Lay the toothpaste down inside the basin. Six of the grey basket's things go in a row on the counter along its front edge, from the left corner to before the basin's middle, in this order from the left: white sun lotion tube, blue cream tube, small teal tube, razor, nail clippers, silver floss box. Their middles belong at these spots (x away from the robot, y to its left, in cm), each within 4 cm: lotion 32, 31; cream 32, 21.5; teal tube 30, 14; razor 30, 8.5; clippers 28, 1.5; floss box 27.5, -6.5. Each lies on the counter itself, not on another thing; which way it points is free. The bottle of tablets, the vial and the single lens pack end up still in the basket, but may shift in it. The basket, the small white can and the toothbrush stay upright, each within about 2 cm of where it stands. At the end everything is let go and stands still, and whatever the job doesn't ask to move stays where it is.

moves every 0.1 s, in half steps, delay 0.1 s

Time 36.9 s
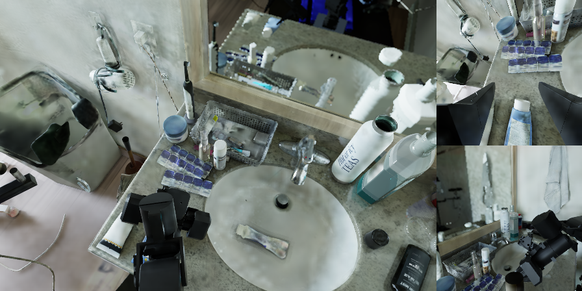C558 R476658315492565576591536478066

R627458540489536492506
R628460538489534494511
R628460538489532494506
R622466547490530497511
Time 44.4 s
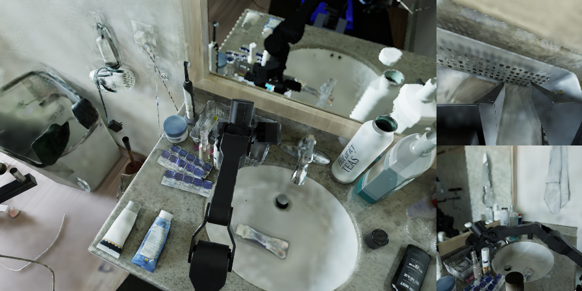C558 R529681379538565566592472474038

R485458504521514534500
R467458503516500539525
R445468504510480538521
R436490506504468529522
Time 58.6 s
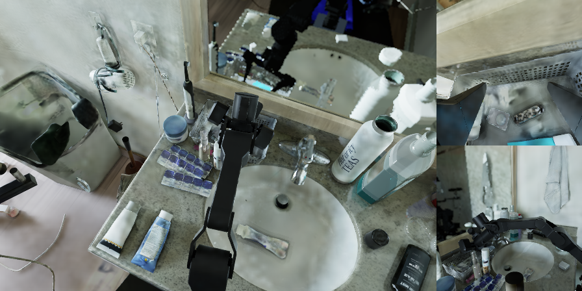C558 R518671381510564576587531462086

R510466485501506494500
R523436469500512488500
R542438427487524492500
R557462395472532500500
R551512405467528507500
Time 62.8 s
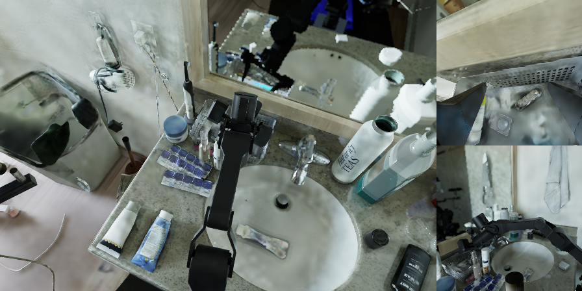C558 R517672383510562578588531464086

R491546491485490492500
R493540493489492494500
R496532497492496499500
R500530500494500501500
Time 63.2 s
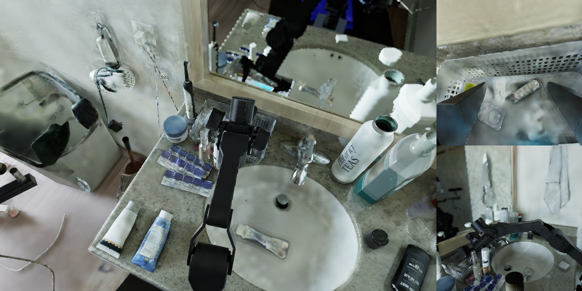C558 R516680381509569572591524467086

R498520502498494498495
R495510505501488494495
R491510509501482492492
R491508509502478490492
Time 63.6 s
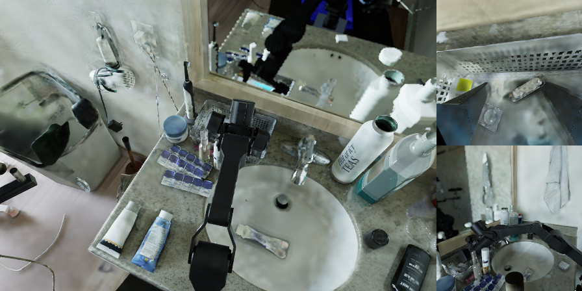C558 R515682382506569573594521473077

R491510507502480490492
R495510505501484492492
R495508503501490496492
R496508501500494498492
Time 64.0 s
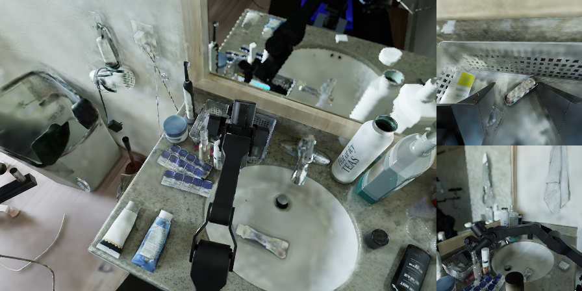C558 R514683383501567574597516484060

R496508501500496498492
R496510499498496500492
R498506500498498500492
R502506498498500500492
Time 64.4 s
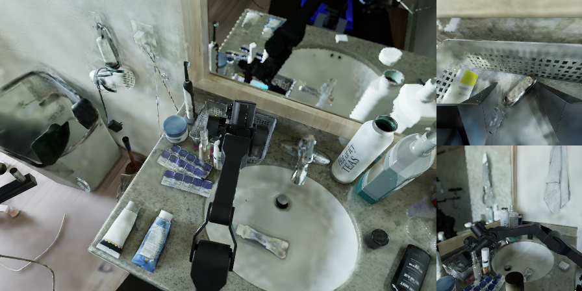C558 R513683383500567574598516486043

R498506500500500500492
R498506500500500500492
R500508498498500502492
R498504498498500502492
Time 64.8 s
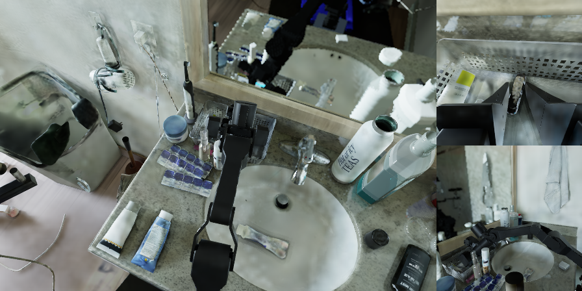C558 R513684384499567574598516487033

R502502500500500500492
R500502500500500500494
R500504500500500500492
R498502500500500500493
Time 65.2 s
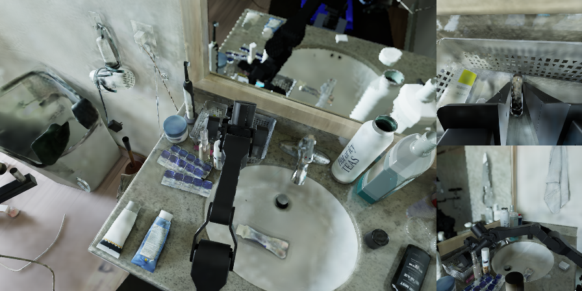C558 R513684383500567574598516486013

R500502500500500500495
R502500500500500500495
R500498500500500500495
R500480498502502500506
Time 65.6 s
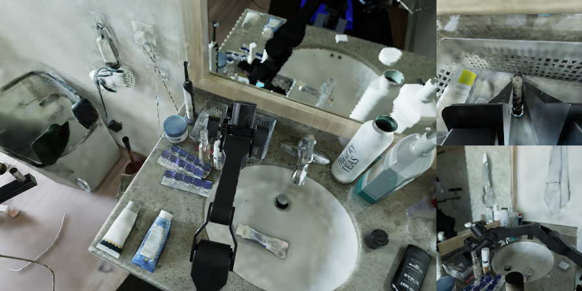C558 R513684383500567574598516486013

R502462498504502501500
R508434487505516505500
R515406480509528509500
R528396464509530509500
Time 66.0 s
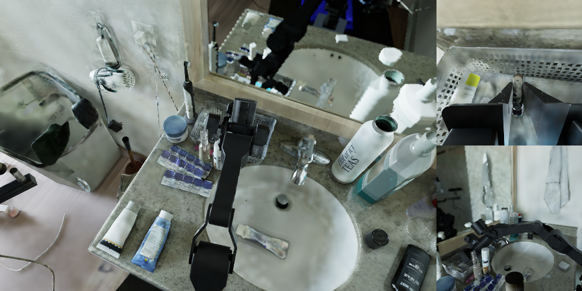C558 R514677382503566575596518480013

R536396451509522507500
R541406442508514503500
R546410438508510499500
R534432449506506499500
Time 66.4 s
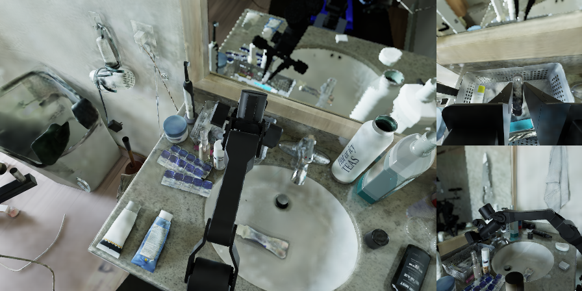C558 R523656370512563577591523466013

R524446461
R511470479
R503486494
R500490502
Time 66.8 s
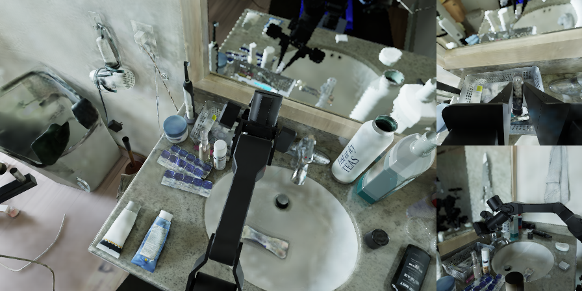C558 R526650365514562577591523465013

R498492502
R498490500
R500492498
R500494500
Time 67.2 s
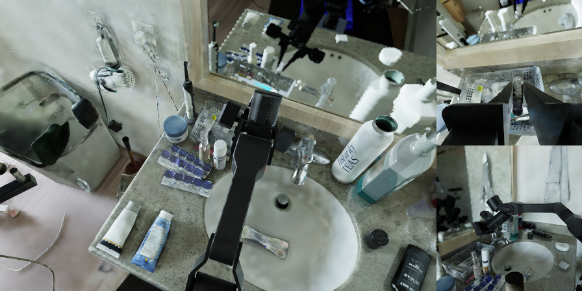C558 R526650366514562578591524465013

R500496500
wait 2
R493496465501498496500
R489494429501496496500
R484494396501492496500
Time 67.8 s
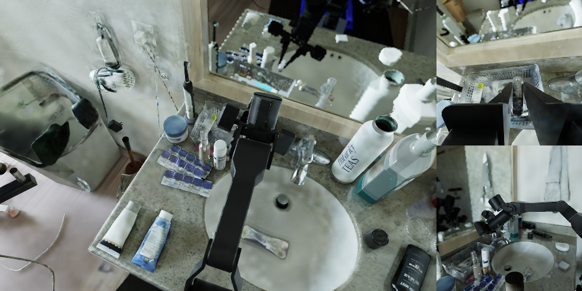C558 R525649359514561578592522467013

R482494378499492496500
R475508371497492495500
R475518371497494495500
R471536374494494497500
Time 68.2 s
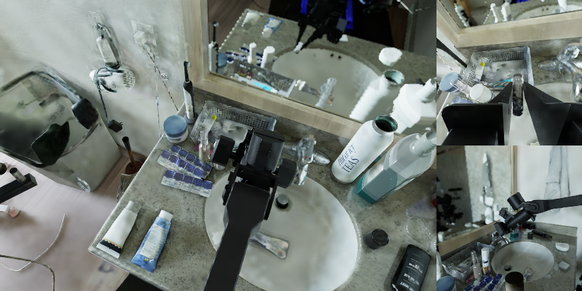C558 R520649334511562578594519472013

R471542376494494499500
R471546376494496499500
R471546374494498499500
R471546374494500499500
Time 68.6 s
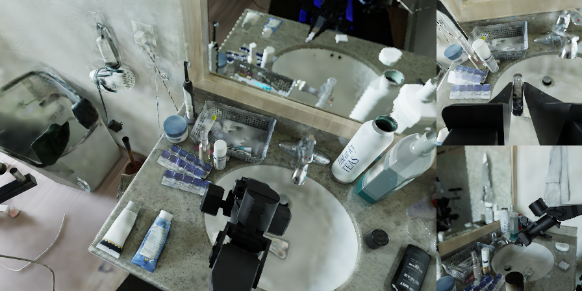C558 R514656308509564576595517474013

R471546376494500501500
R472554378494502499500
R472562380496504499500
R477568389496506499500
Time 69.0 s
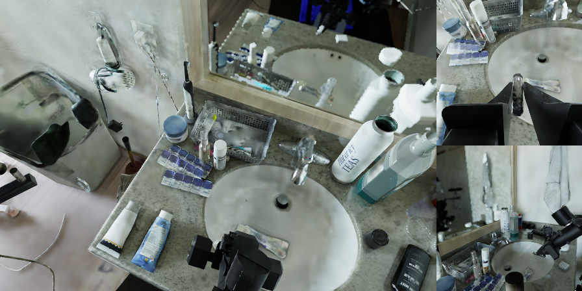C558 R509666284511567574595516472013

R477570397496508499500
R483562427498508500500
R487554451500506500500
R492546474
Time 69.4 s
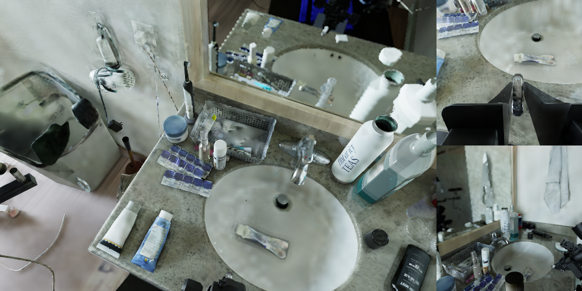C558 R505677269514567572593516467013

R495550483498502502500
R497530493498502502518
R498510498500502500518
R500500500500500500511
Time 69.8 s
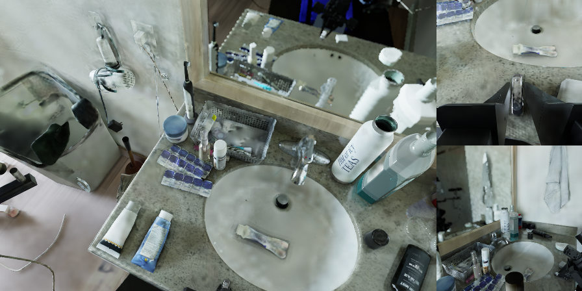C558 R504684266515567572593516466034

hold
hold
hold
hold
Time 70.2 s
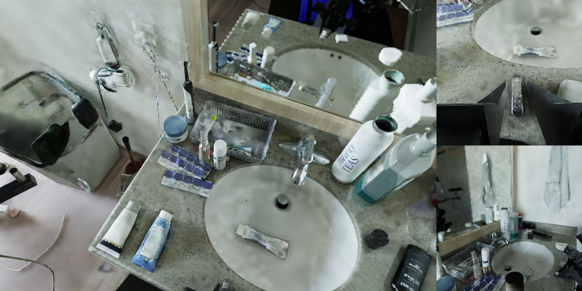C558 R504684266516567572593516466029

hold
R499472492500502500500
R496444485500504500500
R506412515500500500500
R515398549500492500500
R523410587499494504511
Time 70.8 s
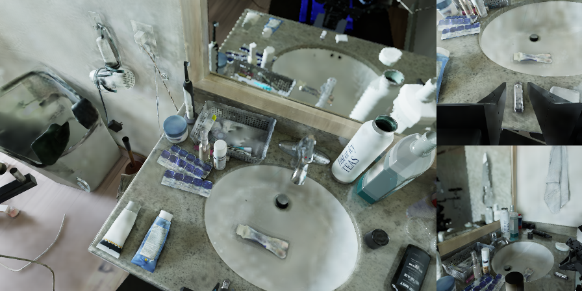C558 R505668269515566573593515467029

R524430607497498508511
R522448619497506510517
R524454623497512510511
R522456623497516510518
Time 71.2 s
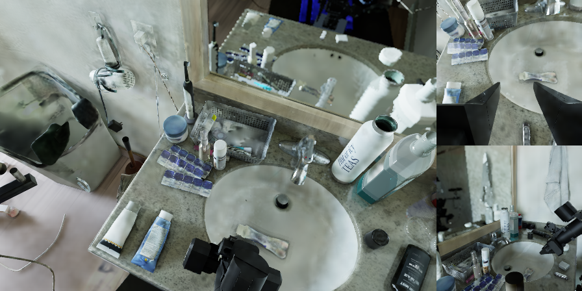C558 R509659288512570570592519465051

R524454623497520510510
R524456621497522508519
R524456621497524508510
R526466623501526506514
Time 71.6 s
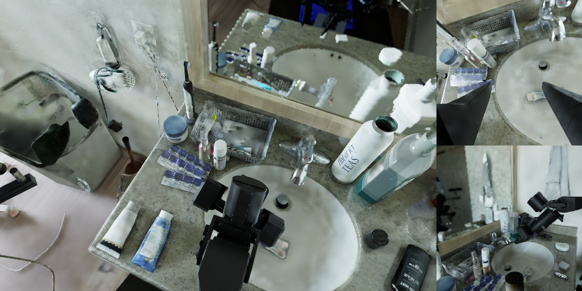C558 R514649316518574565584524451080

R527476624505526507506
R531496624511520508505
R536512623513516508500
R538522621515514508500
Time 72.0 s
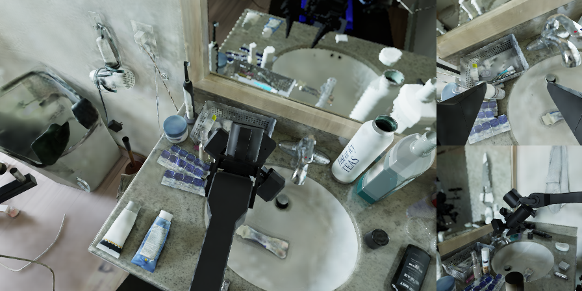C558 R520648338524572566575529441086

R538520619515514508500
R532516596511512506500
R523512572509508505500
R513504536506504503500
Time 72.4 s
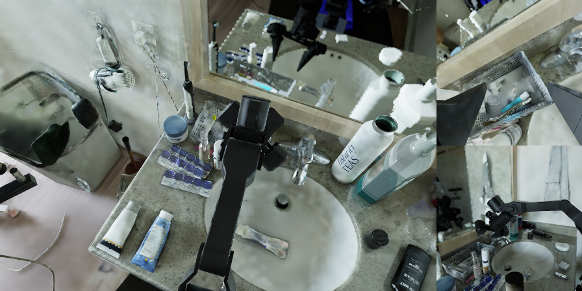C558 R527653361527567569568538437085

R504502513
hold
hold
hold
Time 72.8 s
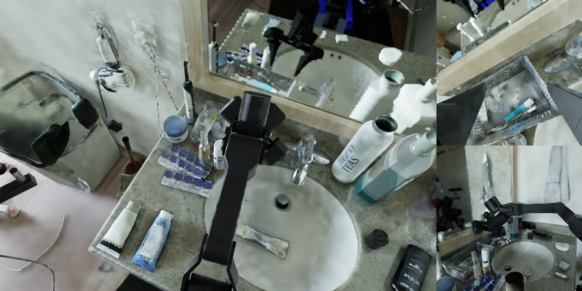C558 R528653362527566570567539437085

hold
R491510480494518523500
R477522464489538547500
R470534445484562564500
R463542438481574570500
R470534445481566558500
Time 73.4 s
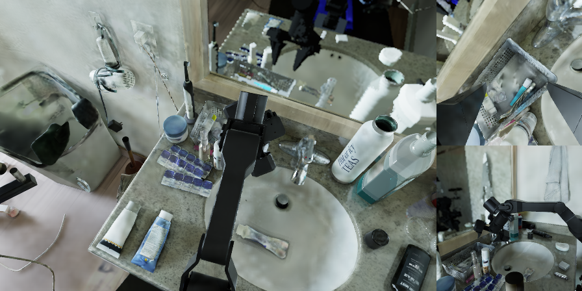C558 R522659352522582553521549415085

R478526458485552542500
R489536480487526520500
R496552497487508508500
R501562504488500502500
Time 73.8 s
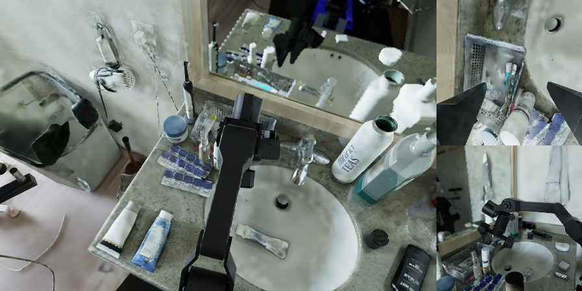C558 R519666347517590539491541409085

R502566502488500502500
R502566502487500504500
R502564502487500504500
R502552502490500502500
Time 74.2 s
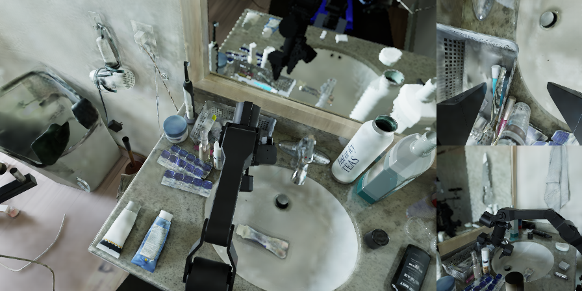C558 R519679347515594531491533406085

R502544502492500501500
R498528498494500501500
R495518493493500503500
R495512491493500503500
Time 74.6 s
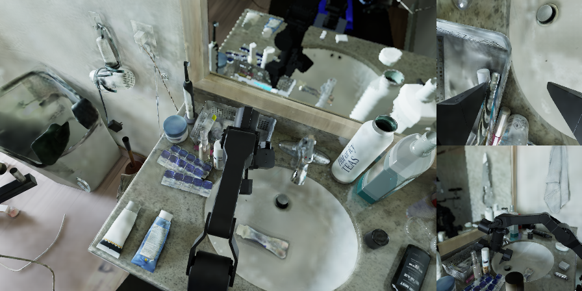C558 R519685347514595527490528405085

R496514489492500501500
R509510497492478485500
R520506503490458472500
R529502510487446464500
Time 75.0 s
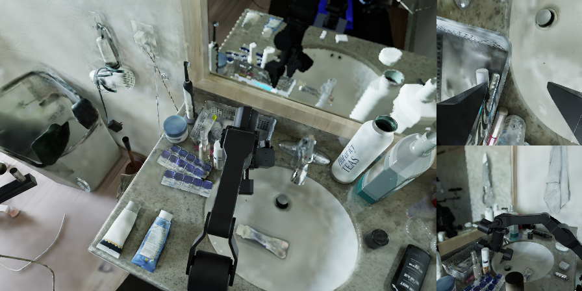C558 R521686346519595525506524403086

R532498515490446462500
R529492525495450465500
R528496529499458469500
R528492531496456471500
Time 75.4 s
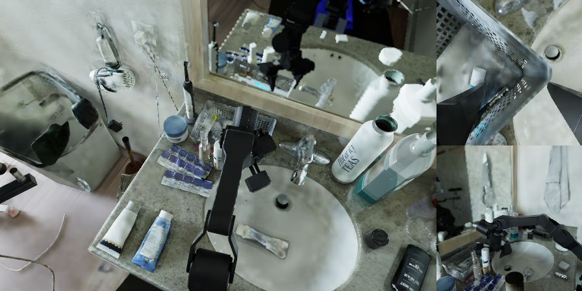C558 R526685351531590530544514411086

R526492528493448469500
R526490530494446471500
R523492534498448475500
R519490537500452476500
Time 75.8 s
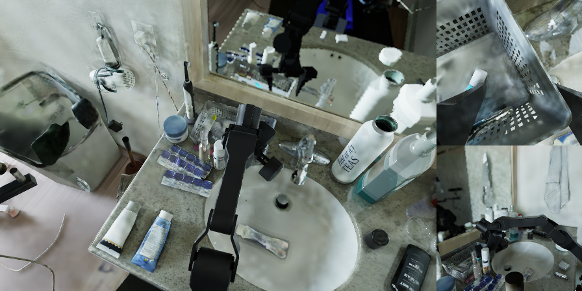C558 R532683357535585539574501433086

R517492537500456474500
R509494534503478478500
R501496533509498483500
R497496534511498483500
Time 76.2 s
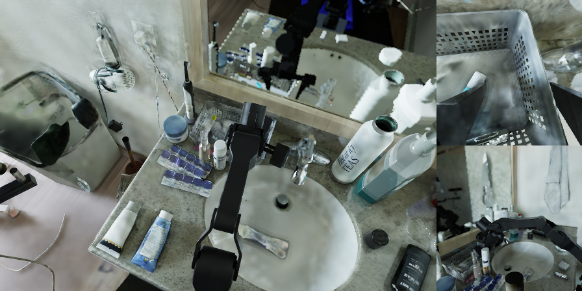C558 R534682364539579548584491447086

R500496538507488479500
R500496536505482481500
R499498534506480487500
R498470516507488493500
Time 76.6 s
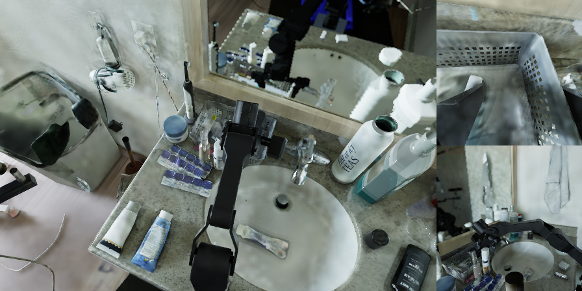C558 R534681372543571556588483455086

R496444499509496495500
R495414491514500500500
R491398491518500501500
R452420511525490522500
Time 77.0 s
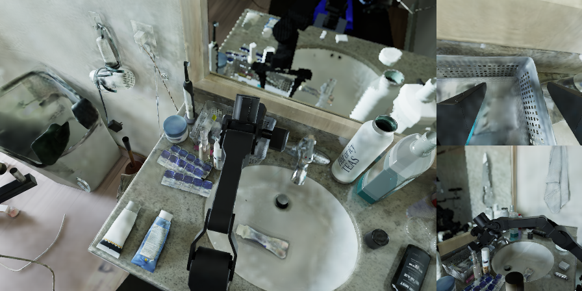C558 R532667371541566563589486456086

R416448532530482543500
R415504540523484550500
R438542535511490548500
R468556525502498537500
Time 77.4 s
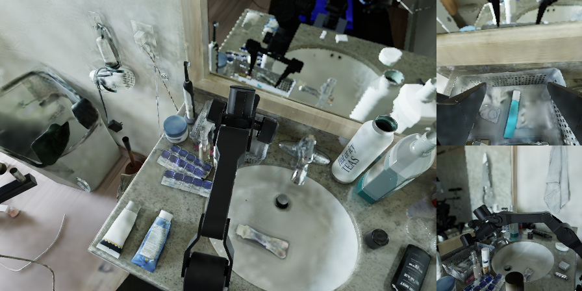C558 R519662377519563575592516463086

R483558518498500528500
R495528509500502514500
R499508504
hold
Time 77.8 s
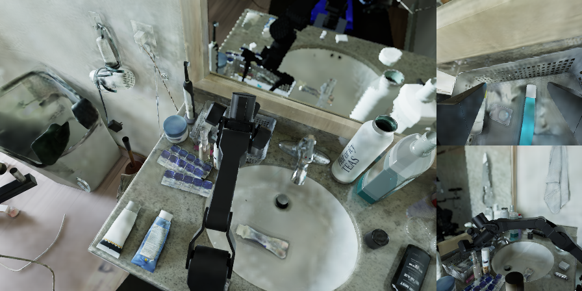C558 R516671380509565575588531463086

hold
hold
R495520495494492499495
R487544494488482498495
R491556495488486498493
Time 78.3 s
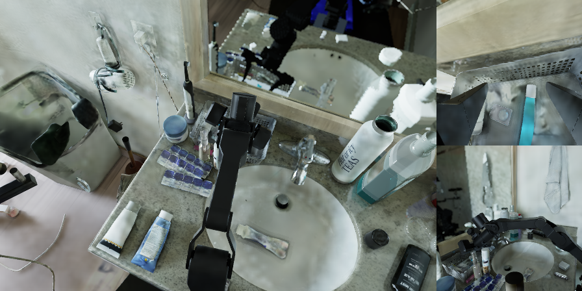C558 R515674380506568573590529466079

R496556499490494500495
R500534502496498501492
R499514504500498500494
R497508506502496500492
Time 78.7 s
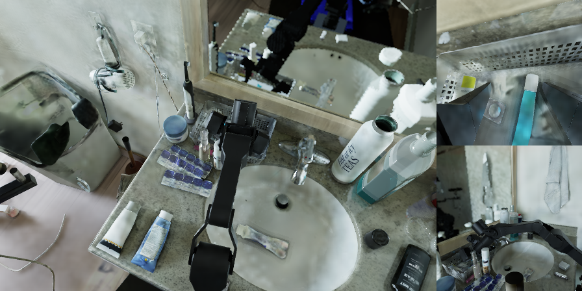C558 R514682380503571571590528468062

R495508509502494500492
R495510509502494500492
R495512509502494500492
R497510506502496500492
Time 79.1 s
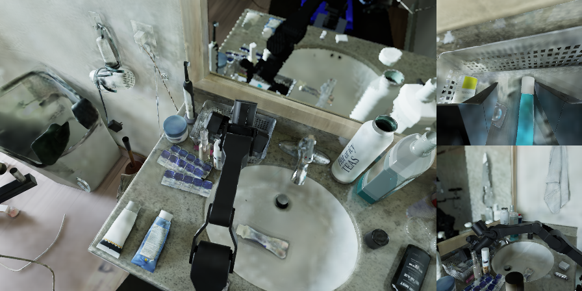C558 R513682382500569573592529472053

R499512504500498500495
R498508502500498500492
R498508500498498500492
R500510500498500500492
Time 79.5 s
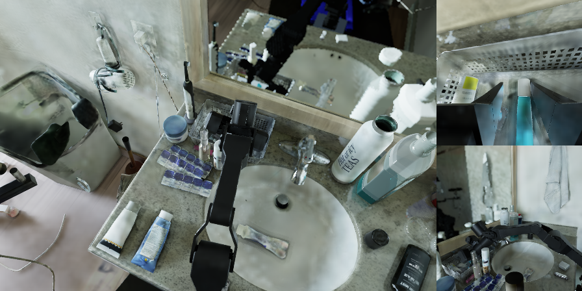C558 R513683382499568573592529474028

R500506500500500500492
R502506498498500500492
R498504500498500500493
R500502500500500500492
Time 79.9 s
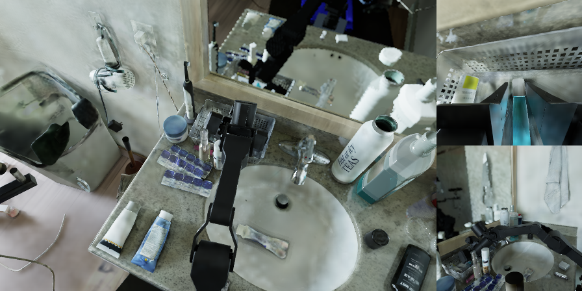C558 R513683382499568573592529474022

R502504500500500500492
R498500500500500502495
R500498500500500500494
R500502500500500500495
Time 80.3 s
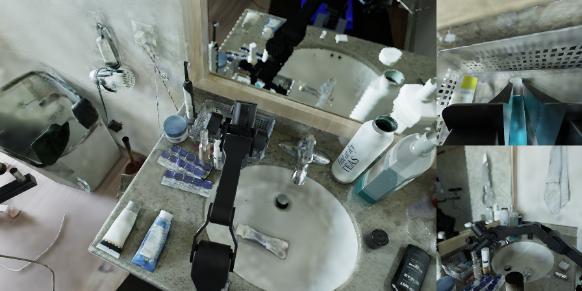C558 R513684382499569573592529474012

R500502500500500500495
R502484502504500499495
R503468507508500499506
R507446507513502496500
